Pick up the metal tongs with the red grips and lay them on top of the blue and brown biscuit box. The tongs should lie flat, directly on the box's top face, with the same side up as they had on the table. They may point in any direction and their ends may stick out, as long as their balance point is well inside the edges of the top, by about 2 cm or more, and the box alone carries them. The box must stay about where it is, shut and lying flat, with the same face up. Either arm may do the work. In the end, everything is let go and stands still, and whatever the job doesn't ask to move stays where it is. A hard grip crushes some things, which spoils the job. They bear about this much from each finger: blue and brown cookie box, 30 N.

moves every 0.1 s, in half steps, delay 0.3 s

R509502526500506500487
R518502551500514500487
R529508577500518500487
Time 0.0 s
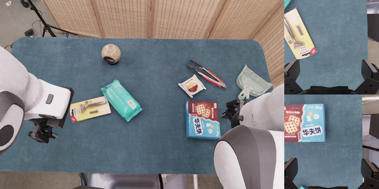C569 R559630269500600501490501400085e547545151 L437634279498600496486495401085e422546165

R536518596496520501500
R539526607494518500500
R530528588493514502500
R530532588494514500500
R532534589494516500500
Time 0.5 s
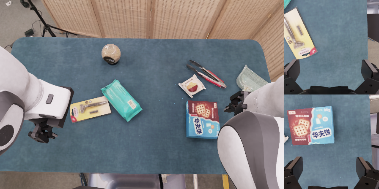C569 R562629277500600504484504401072e547543158 L437634279498600496486495401085e422546165

R535534596496518501500
R529528577496514501500
R531534580496514499500
R532538584496516499500
R536544592498518499500
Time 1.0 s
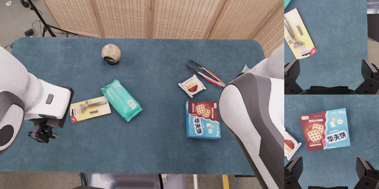C569 R567633292500600502476502403072e549538176 L437634279498600496486495401085e422546165

R530538575498514499500
R531544578496514499500
R531548580496516499500
R534554589498518499500
R529546573498514499500
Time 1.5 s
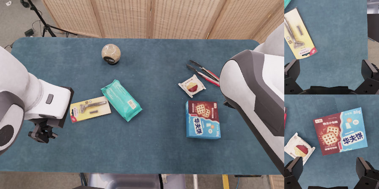C569 R572638305499600502469501405072e552538191 L437634279498600496486495401085e422546165

R530552575498514499500
R531556578498516499500
R532560584498516499500
R527552571498514499500
R527558571498514499500
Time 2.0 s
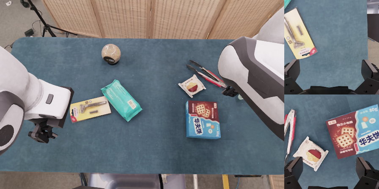C569 R576645316499600501462501407072e555540206 L437634279498600496486495401085e422546165

R529564573498516499500
R531570580498518499500
R525558566498514499500
R524566567498514499500
R526570568500516500500
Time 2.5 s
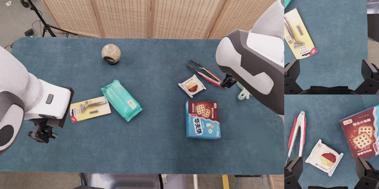C569 R580654328500600501455500410072e557545219 L437634279498600496486495401085e422546165

R527576572500518500500
R524564561500514500500
R522570561500514500500
R521572558500514500500
R519570558499516502500
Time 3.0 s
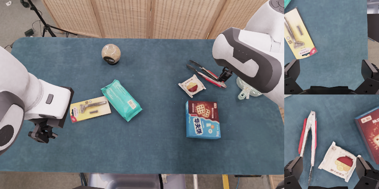C569 R584664337500600500449500414072e560552231 L437634279498600496486495401085e422546165

R518568553499514502500
R512554543501512502500
R510546538501512502500
R507540531501512502500
R507534527501512502500
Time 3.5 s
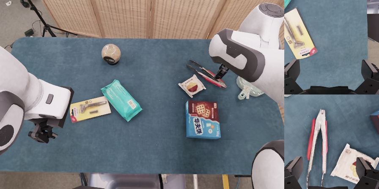C569 R587675345501600499444500417072e562560241 L437634279498600496486495401085e422546165

R505532524501512502500
R504532522501510502500
R504532522501510502500
R504532522501510502500
R504532522501510502500
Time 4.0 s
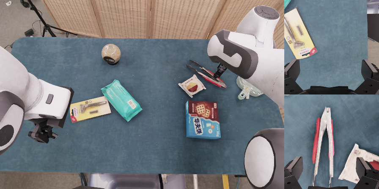C569 R588680348501600499440499420072e563564245 L437634279498600496486495401085e422546165

R503526520501510502500
R501520517501508502500
R500516515502506501500
R500514513504506501500
R499512510502506501500
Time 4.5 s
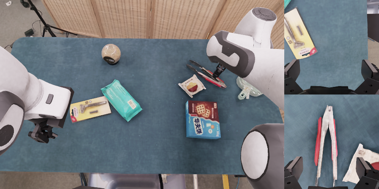C569 R589683350500600499438499421072e563567247 L437634279498600496486495401085e422546165

R499514510
R500512508
R500510508
R498506506
R499502504
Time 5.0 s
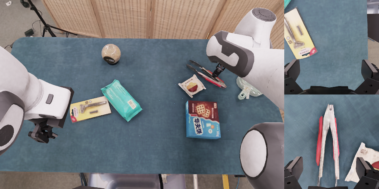C569 R589684351500600499437499423072e564568248 L437634279498600496486495401085e422546165

hold
R498496499
R501496498
R501498496
R501498496
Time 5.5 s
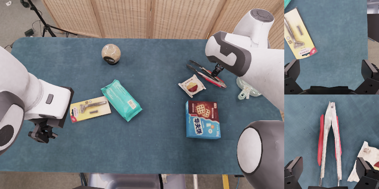C569 R589685352500600500436500423072e563569249 L437634279498600496486495401085e422546165

R499498496
R499498496
R499498496
R499498496
R499498496
R499498496
R499498496
R499498496
R499498496
R499498496
R493514502
R490530507
R487560509
R488588511
R492582514
R496580515502500501500
R499572518
R500556521
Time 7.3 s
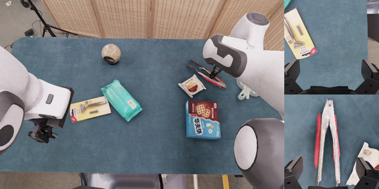C569 R588691351500600498436499423072e563571250 L437634279498600496486495401085e422546165

R500548523
R500536523
R500528523
R500520523
R500516523
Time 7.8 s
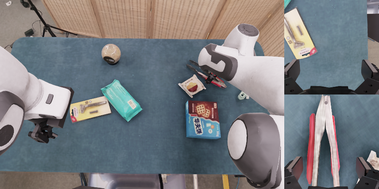C569 R588702350500600498436498423072e564576254 L437634279498600496486495401085e422546165

R500512523
R500512523
R500512523504498501460
R498514520504498501460
R499514518504498501460
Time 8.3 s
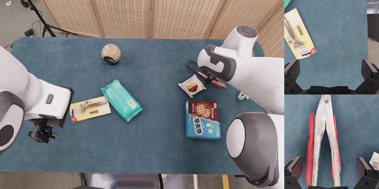C569 R588703351500600498436498423072e564577255 L437634279498600496486495401085e422546165

R500512513504500501460
R502506507502500501460
R502506501500500500469
R501506498500500500469
R501506498500500500469
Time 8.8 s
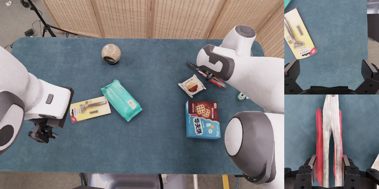C569 R587704353500600500436500423031e564579255 L437634279498600496486495401085e422546165

R501506498
R501506498
R501506498
R501506498
R501484498
R501462498
R501422496
R501384496
R498364491
R497356482
R496388478
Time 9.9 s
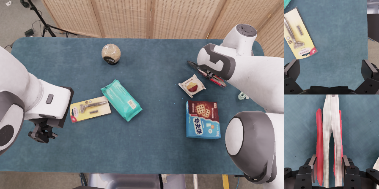C569 R588702355500600501436501423031e564578255 L437634279498600496486495401085e422546165

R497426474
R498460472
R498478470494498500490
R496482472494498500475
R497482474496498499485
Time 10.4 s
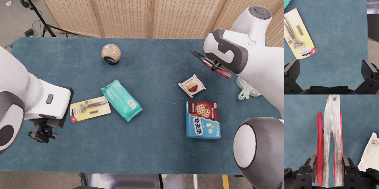C569 R588685357500600502436502423028e563571251 L437634279498600496486495401085e422546165

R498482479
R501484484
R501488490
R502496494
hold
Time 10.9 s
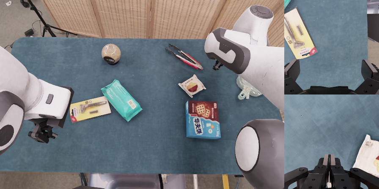C569 R587684354499600500436500423001e563570249 L437634279498600496486495401085e422546165

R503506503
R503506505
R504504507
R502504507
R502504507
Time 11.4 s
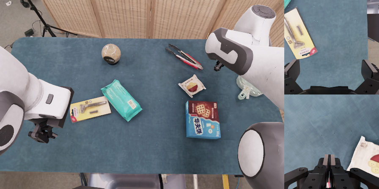C569 R587682352499600500437499423001e563568248 L437634279498600496486495401085e422546165

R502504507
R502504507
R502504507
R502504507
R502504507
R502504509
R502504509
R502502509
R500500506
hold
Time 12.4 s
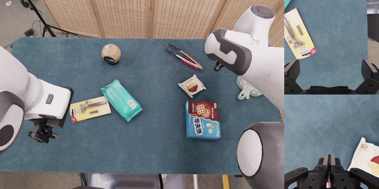C569 R587683352500600500437500422001e563568248 L437634279498600496486495401085e422546165

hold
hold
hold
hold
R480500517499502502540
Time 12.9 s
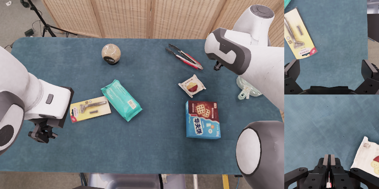C569 R588683354500600500437500422001e563569249 L437634279498600496486496401085e422546165

R463500535499502502540
R444502555498502501540
R431506565498502501540
R425508572496502501540
R447508553498502501536
R451508552496502501525
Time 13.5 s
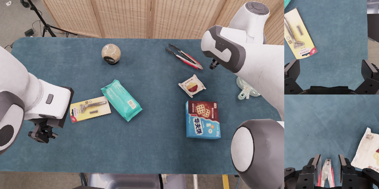C569 R583682358500600501437501422030e561571251 L437634279498600496486496401085e422546165

R459506548496504501514
R459502548
R459502546
R469502535
R475502530
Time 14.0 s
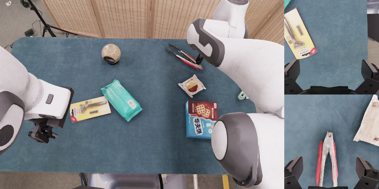C569 R572684369500600501438501422072e557579257 L437634279498600496486496401085e422546165

R481502524
R482500520
R482500518
R483500516
R483500514
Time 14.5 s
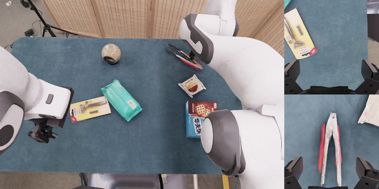C569 R566685375501600501438501422072e555586260 L437634279498600496486496401085e422546165

R484498512
R486498513
R490498507
R494496505
R496496499
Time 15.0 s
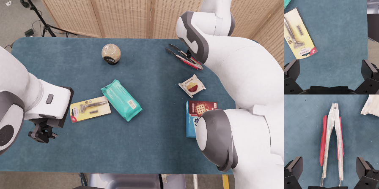C569 R563685378501600501438501422072e554591262 L437634279498600496486496401085e422546165

R499496498
R497494495
R497494495
R499494498
hold
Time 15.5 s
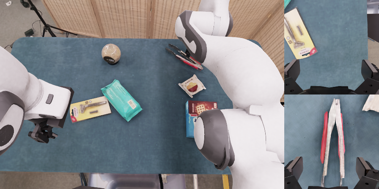C569 R563686379501600501438501422072e554593263 L437634279498600496486496401085e422546165

hold
hold
hold
hold
hold
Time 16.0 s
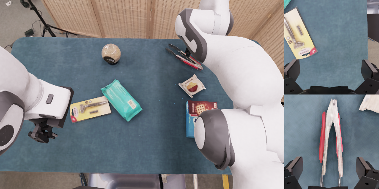C569 R562685379500600499437500423072e554593263 L437634279498600496486496401085e422546165

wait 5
R496518499
R492536500
R491558502
R493572504
R495572509
R497552512
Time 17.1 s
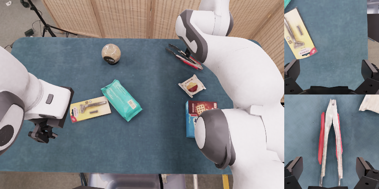C569 R562687379500600498436499423072e555594263 L437634279498600496486496401085e422546165

R497540512
R497530512
R497524512
R497524512
R497518512
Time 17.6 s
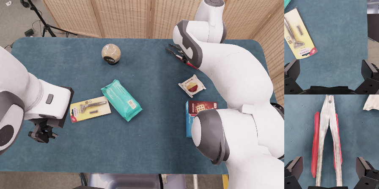C569 R562698378499600497437497423072e555600265 L437634279498600496486496401085e422546165

R499518512
R499518512
R499520512
R499518512
R497518512
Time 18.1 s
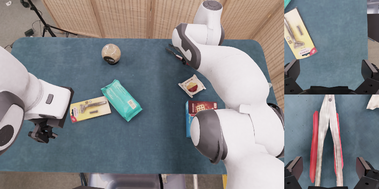C569 R562702378499600497437498423072e555602265 L437634279498600496486496401085e422546165

R497512512
R497508512
R497504512
R497502512
R498502508504500499460
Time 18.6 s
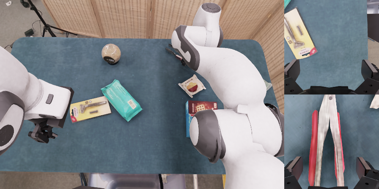C569 R562704378499600497437498423072e555604266 L437634279498600496486496401085e422546165

R499502504502500499460
R502502501502500501460
R502502499500500500460
R503502497500500500460
R504502495500500500469
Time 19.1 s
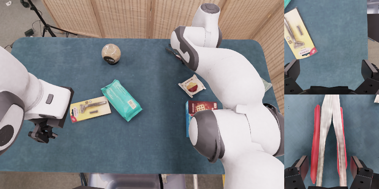C569 R561705379500600500437500422050e554604266 L437634279498600496486496401085e422546165

R504502495500500500469
R504502495500500500469
R504502495
R502502494
R502502494
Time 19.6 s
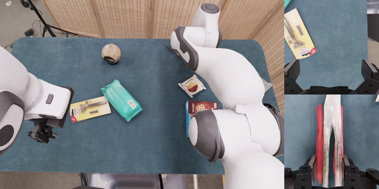C569 R561705380500600500437500422031e554604266 L437634279498600496486496401085e422546165

R500502494
R500502494
R500502494
R500502494
R500502494
R500502494
R500502494
R500502494
R500502494
R500490494
R500476494
R500452494
R500430494
R497400495
R494378492
R492380485
R492390483493498502490
R493424481493498502490
R493454481493498502490
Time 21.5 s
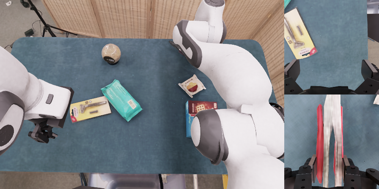C569 R562695381500600502437502423031e555599265 L437634279498600496486496401085e422546165

R492476483
R492486483
R494486486
R493482488
R492480491
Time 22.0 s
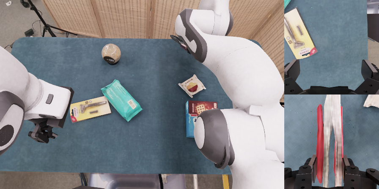C569 R562685381500600502437501423031e554594263 L437634279498600496486496401085e422546165

R493482494
R495486496
R497496497
hold
R498506499
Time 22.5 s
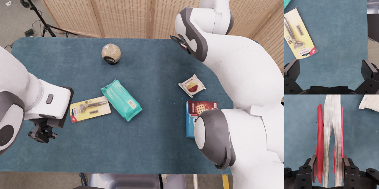C569 R562683379500600500437500423031e554593263 L437634279498600496486496401085e422546165

R500506500
hold
R499500504
R499500504
R499500504
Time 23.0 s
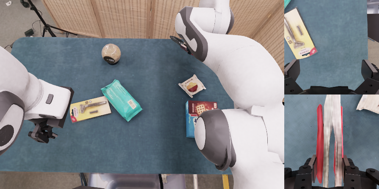C569 R561683379500600499437499422031e554592263 L437634279498600496486496401085e422546165

R499500504
R501500504
R501500504
R501500504
R501500504
R501500504
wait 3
R503496474
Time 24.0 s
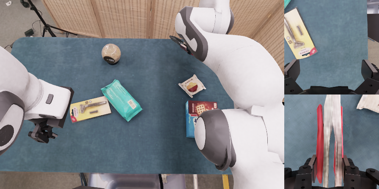C569 R561683379499600499437499422031e554591262 L437634279498600496486496401085e422546165

R507490448
R508490417
R509486390
R507482375
R508484367
R506486364
R508490367
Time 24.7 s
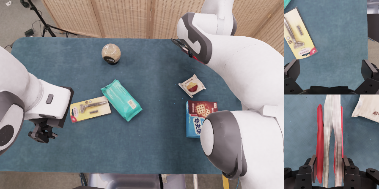C569 R563683373500600501437500422031e555583258 L437634279498600496486496401085e422546165

R507492369
R509494371
R510494374
R511492376
R511492378
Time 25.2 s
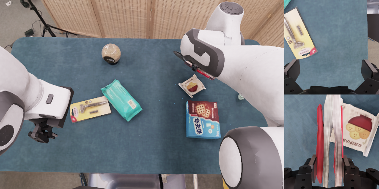C569 R564682353499600500437499422031e555566247 L437634279498600496486496401085e422546165

R510490380
R510490382
R510490382
R509490384
R511490384
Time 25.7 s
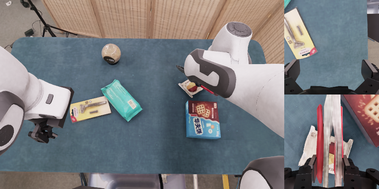C569 R566682334499600499437499422031e555555236 L437634279498600496486496401085e422546165

R511492384
R510492386
R510502388
R509508396
R508514409
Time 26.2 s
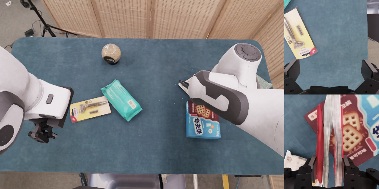C569 R568682315499600499437498422031e555547224 L437634279498600496486496401085e422546165

R506512429
R503518453
R502522471
R503524484
R503522490
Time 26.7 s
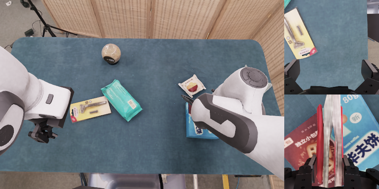C569 R570685298499600499437498423031e555544216 L437634279498600496486496401085e422546165

R503524497
R504526501
R503530503
R503532503
R503532503
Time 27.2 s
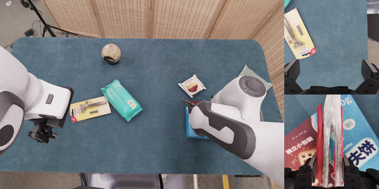C569 R569688295499600500437499422031e555543216 L437634279498600496486496401085e422546165

R503528503
R503524503
R503518505
R503514505
R503512505
